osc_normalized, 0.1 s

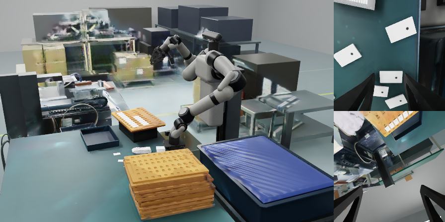R 278 -253 404, 76 3 -65, 31 86 40, 89. L 344 290 17, -1 -14 -99, -99 10 0, 44. Camera 923 1758 846, -33 -88 -34, -94 35 0

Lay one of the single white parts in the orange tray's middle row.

[0.000, 0.000, 0.000, 0.000, 0.000, 0.000, -0.97, -0.001, -0.001, -0.002, 0.000, 0.000, 0.000, 0.00]
